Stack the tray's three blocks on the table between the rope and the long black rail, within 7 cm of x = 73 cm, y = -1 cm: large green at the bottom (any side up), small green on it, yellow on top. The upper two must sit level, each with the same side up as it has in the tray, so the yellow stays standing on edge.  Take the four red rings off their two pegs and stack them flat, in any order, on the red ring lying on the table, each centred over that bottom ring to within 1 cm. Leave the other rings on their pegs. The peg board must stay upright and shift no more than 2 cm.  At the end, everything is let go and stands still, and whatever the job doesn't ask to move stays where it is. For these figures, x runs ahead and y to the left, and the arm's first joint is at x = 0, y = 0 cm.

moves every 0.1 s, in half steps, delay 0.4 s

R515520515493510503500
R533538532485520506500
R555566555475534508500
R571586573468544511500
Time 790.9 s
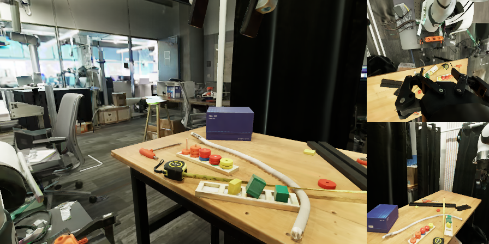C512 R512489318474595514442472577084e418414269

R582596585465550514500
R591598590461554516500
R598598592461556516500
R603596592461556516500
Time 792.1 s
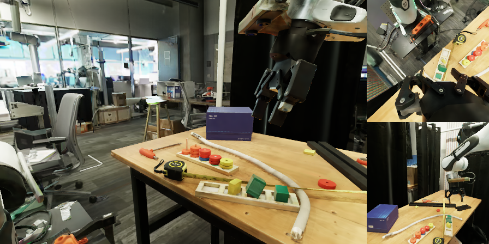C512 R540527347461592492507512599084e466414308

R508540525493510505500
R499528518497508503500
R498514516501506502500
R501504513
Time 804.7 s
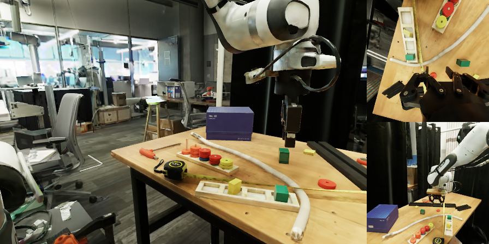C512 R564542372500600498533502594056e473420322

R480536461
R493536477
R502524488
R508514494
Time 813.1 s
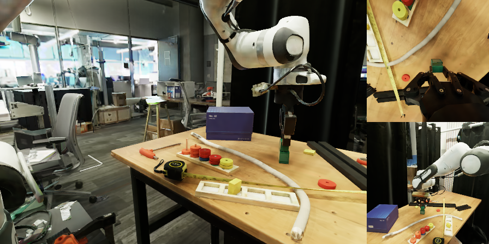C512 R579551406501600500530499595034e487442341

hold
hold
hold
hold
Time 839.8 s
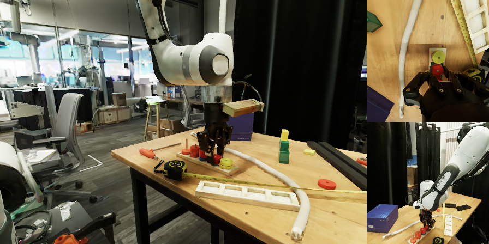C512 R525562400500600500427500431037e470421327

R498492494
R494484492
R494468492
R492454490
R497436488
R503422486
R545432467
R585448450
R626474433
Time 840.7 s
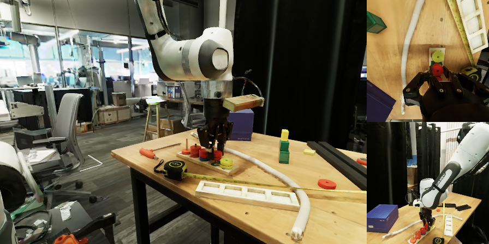C512 R525558400500600501427501431037e468419325

R652496427
R659512430500500506490
R663524439500500506490
R664530448501500508490
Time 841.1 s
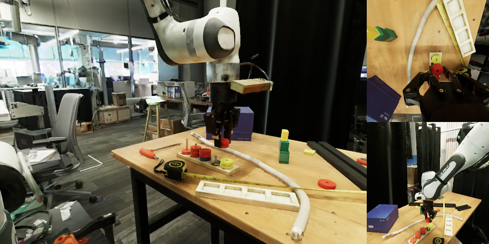C512 R535547393502600500427502431037e467417320

R666532451501498508490
R657536457503498507490
R649538463503498507490
R619550475503500507490
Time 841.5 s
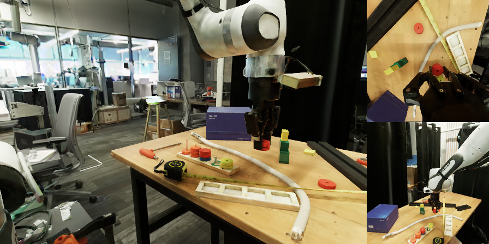C512 R556545380503600499427502432037e473419318

R596558487503500507490
R562566503503498507490
R536568513505498507490
R518562518505498507490
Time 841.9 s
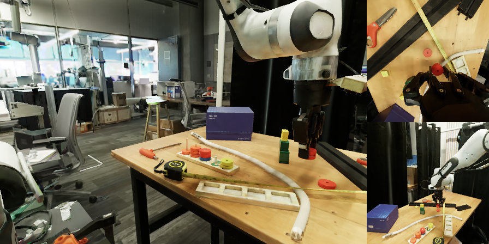C512 R580548369503600499427501432037e485426319

R512554519504500505490
R514544518506500504490
R514538518507500501490
R514532518507500501490
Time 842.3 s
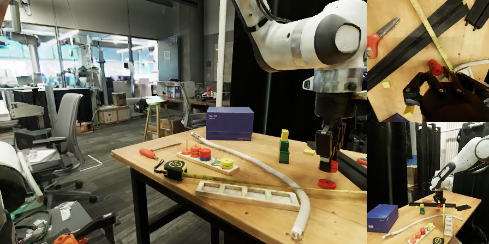C512 R586556367501600498427499432037e491432321

R511530517507500501490
R511526517507500501490
R511522517507500501490
R511520517507500501490
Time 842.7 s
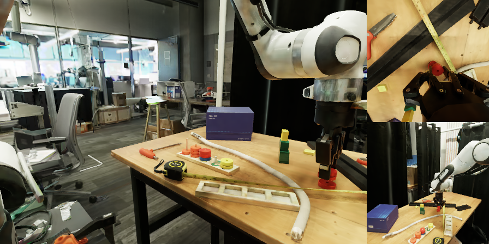C512 R586559367500600497427498432037e493434322

R511520517507500501490
R509520516507500501490
R510518513
R508514510
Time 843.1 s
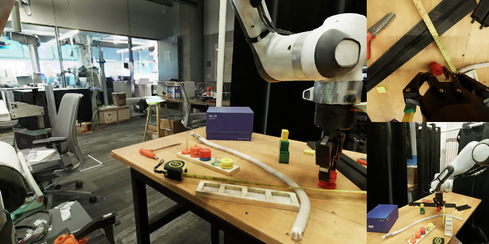C512 R587560367501600497427499432037e494435322

R506508504
hold
hold
R497496499
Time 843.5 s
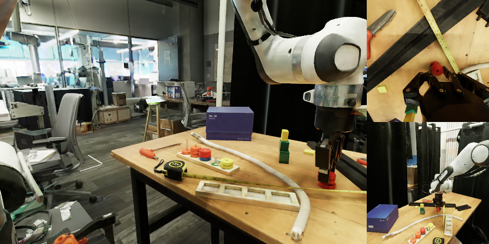C512 R588562369500600500427500432037e495436322

R496496500
R496498500
R496498500
R497498497
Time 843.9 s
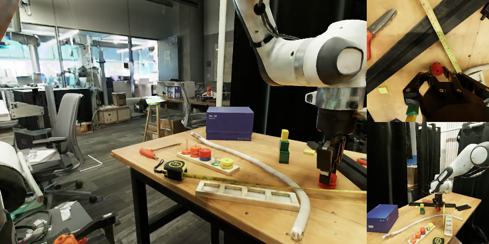C512 R588563369500600501427500432037e496437322

R497498497
R497498497
R497498497
R497498497
R497498497
R497498497
R497498497
R497498497
R497498497
R497498497
R497498497498500501519
R497498497498500501519
R497498499498500501519
R497498499498500501512
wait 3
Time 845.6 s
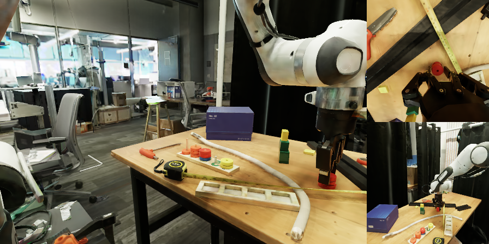C512 R588563369500600501427500432053e496437322

hold
hold
hold
hold
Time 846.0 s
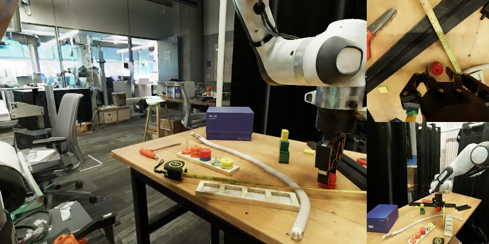C512 R588562369500600501427500432056e496437322

hold
R498490496
R496480495
R494462496
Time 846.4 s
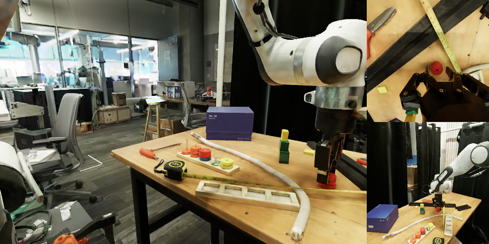C512 R588562369499600500427500431056e495436322

R494450496
R489430500
R486416502
R447418524
R408426544
R369450565
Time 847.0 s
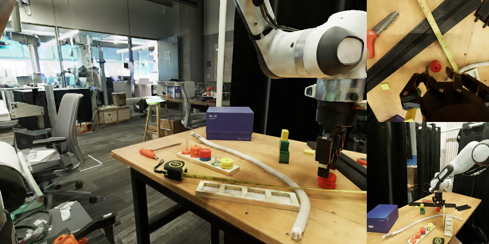C512 R588556369499600500427500431056e493433321

R344468577
R336482580
R337488578
R345490576
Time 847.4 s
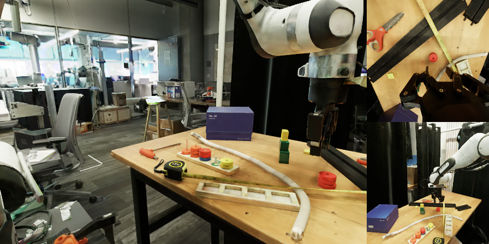C512 R581545373499600500427500431056e487428320

R349490575504500494500
R354490575504500494500
R356490576504502494500
R373498569504502494500
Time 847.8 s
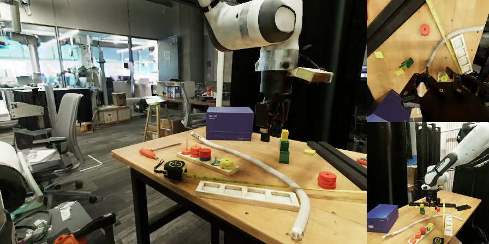C512 R553542388497600498428497431056e474420321

R392508564504502494500
R425526548505502496500
R450540536505502496500
R479546524505502496500
